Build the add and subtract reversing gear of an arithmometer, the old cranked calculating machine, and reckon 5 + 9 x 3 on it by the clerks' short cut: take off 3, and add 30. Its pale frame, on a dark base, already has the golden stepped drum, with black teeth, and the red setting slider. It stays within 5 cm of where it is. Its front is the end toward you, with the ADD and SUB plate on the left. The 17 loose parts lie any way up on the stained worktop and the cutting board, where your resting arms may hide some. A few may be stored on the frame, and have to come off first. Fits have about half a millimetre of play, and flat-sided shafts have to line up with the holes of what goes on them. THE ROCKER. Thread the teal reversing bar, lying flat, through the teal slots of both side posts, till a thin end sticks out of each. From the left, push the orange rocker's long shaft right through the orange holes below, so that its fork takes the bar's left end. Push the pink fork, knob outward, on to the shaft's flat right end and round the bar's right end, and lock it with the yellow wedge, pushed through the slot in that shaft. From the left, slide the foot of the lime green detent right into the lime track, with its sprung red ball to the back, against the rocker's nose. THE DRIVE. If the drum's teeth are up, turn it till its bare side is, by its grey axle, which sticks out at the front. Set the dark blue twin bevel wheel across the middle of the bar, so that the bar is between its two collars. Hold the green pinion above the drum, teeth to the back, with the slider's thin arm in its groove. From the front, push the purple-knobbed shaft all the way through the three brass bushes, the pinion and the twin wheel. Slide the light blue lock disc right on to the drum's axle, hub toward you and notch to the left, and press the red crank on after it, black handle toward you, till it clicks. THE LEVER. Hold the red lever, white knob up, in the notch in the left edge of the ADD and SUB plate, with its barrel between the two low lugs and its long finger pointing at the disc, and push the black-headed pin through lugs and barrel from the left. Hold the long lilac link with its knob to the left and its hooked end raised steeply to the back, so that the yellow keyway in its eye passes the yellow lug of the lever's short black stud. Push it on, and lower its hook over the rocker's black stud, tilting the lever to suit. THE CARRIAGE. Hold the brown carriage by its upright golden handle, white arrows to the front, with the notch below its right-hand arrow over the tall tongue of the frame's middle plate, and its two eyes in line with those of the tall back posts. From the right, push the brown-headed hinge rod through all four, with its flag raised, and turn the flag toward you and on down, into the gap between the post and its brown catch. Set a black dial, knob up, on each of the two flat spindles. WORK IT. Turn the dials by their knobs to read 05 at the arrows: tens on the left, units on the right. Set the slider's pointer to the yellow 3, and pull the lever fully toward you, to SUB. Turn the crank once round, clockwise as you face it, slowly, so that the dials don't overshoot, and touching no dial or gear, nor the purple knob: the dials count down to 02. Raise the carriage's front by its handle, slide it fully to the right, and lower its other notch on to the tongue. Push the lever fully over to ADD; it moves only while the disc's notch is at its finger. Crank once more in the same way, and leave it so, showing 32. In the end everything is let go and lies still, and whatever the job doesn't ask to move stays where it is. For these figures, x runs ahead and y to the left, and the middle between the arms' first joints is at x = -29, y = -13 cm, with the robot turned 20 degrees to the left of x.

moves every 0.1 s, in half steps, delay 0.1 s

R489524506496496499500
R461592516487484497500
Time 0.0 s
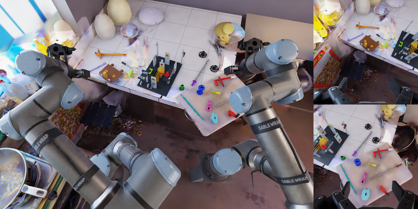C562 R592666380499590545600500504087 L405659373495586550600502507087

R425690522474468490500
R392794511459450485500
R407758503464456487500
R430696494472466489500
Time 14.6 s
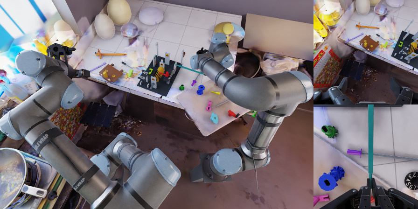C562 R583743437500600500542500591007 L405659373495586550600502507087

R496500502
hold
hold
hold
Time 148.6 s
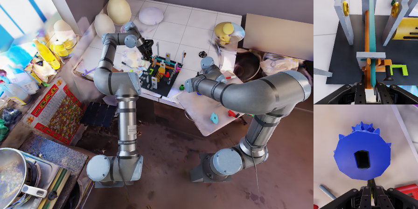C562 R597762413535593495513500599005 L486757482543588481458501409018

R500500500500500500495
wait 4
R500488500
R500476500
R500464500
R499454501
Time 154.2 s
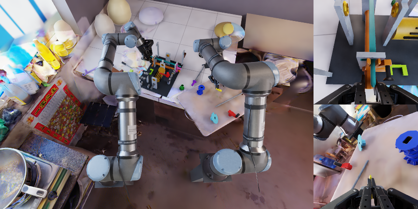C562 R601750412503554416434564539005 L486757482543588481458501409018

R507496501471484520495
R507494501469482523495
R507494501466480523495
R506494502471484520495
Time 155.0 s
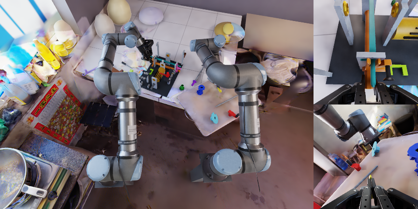C562 R602749412508533406419558513005 L486757482543588481458501409018

R503498503486492509495
R501500501493496505495
hold
hold
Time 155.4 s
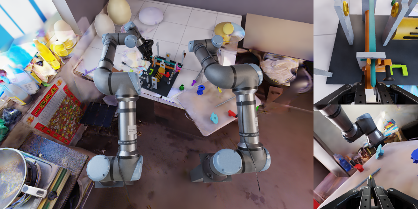C562 R603748412511525404416553504005 L486757482543588481458501409018

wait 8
R500506500
R501516499
R500520500
R501522499
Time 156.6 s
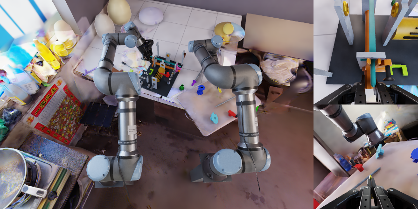C562 R603749412511525404415553504005 L486757482543588481458501409018

R501520499
R501518499
R501512499
R500510500
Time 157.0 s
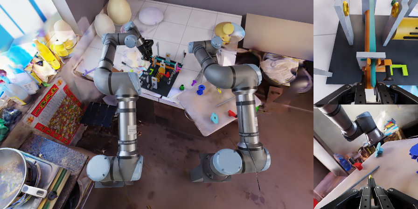C562 R603751412511525404415553504005 L486757482543588481458501409018

R500506500500500500514
R500504500500500500514
R500504500500500500514
R501502499500500500514
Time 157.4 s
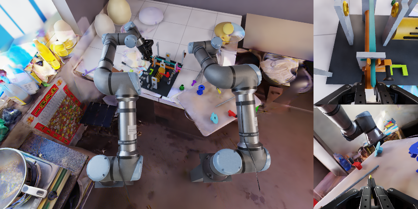C562 R603752412511525404415553504007 L486757482543588481458501409018

R501502499500500500509
hold
hold
hold
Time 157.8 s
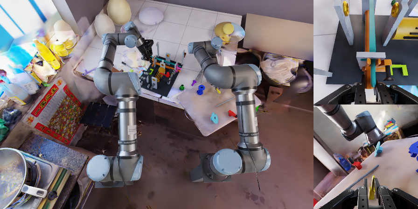C562 R603752412511525404415553504018 L486757482543588481458501409018

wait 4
R494500500
R489502501
R483504501
R477506501
R476506500
R476508500
R476508500
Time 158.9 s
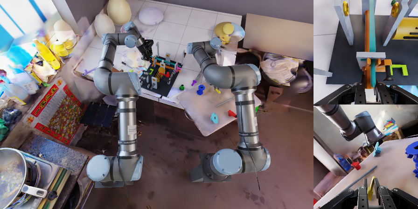C562 R601753412511525404415553504018 L486757482543588481458501409018

R475508502
R475508502
R472508502
R470508500
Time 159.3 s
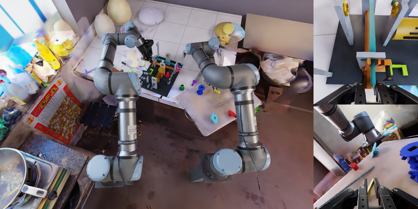C562 R598753412511525404415553504018 L486757482543588481458501409018

R469506502
R475506502
R475500502
R475494502
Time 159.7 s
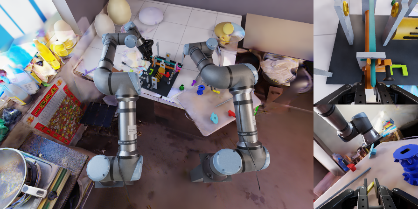C562 R595754412511525404415553504018 L486757482543588481458501409018

R477482501
R480472501
R483462501
R485456502
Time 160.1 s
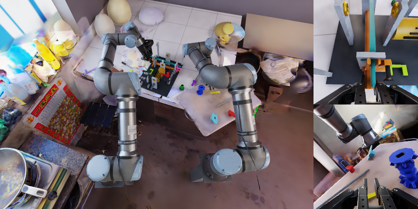C562 R593753412511525404415553504018 L486757482543588481458501409018

R487464502
R490474502
R493482502
R496490502
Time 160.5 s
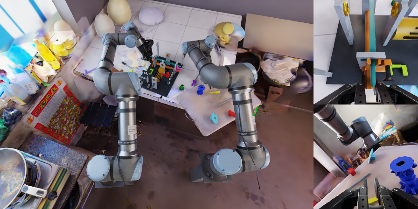C562 R592749412511525404415553504018 L486757482543588481458501409018

R497494500
hold
hold
hold
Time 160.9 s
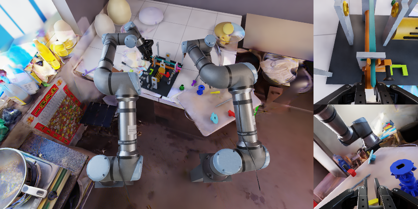C562 R591747412511525404415553504018 L486757482543588481458501409018

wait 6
R506502500512508495500
R510504501523516489500
R514504499537524482500
R516504500545530479500
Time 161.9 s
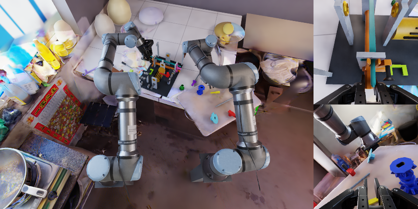C562 R592748412509529405417555508018 L486757482543588481458501409018

R517504499550532477500
R517504499551534476500
R518504500551534476500
R518504500552534474500
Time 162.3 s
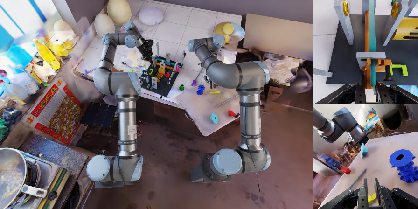C562 R594749412501547412424558530018 L486757482543588481458501409018

R520504499552534474500
R520504499552534474500
R520504499552534474500
R520504499552534474500
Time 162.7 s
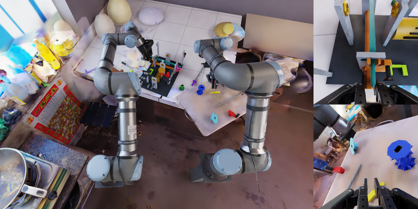C562 R596750412496565424436557552018 L486757482543588481458501409018

R520502502552534477500
R520502502552534477500
R520502502554534476500
R521502500551534476500
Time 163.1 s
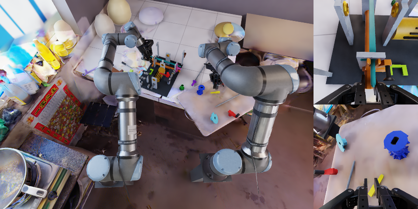C562 R598750412494580441451549572018 L486757482543588481458501409018

R516502500540526482500
R516502500537524482500
R516502500536522484500
R514500502533522484500
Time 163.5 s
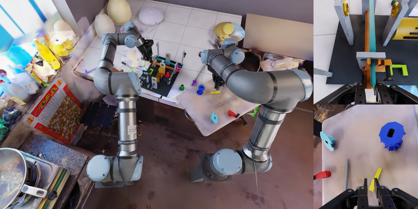C562 R600751412495590457464538585018 L486757482543588481458501409018

R513500501533522484500
R511500502530520484500
R511500502529518486500
R510500501526516489500
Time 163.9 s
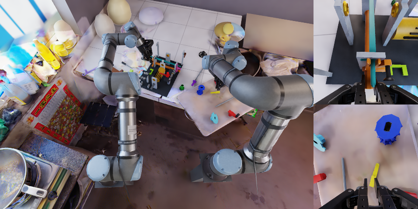C562 R602751412498595470474529592018 L486757482543588481458501409018

R510500501523516489500
R508500499522514490500
R507500501522514490500
R507500501522514490500
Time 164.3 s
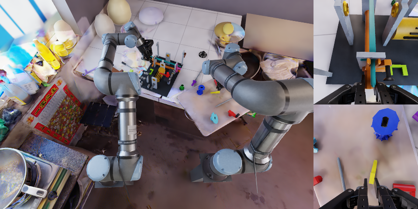C562 R604751412501598480482520596018 L486757482543588481458501409018

R507500501522514490500
R507498501517510493500
R507498501515510492500
R507498501515510492500
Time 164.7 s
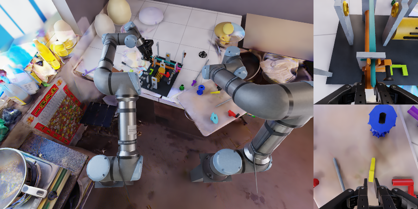C562 R605752412504599488488512598018 L486757482543588481458501409018

R507500501518512492500
R507500501519512490500
R507500501521512489500
R506498502518510492500
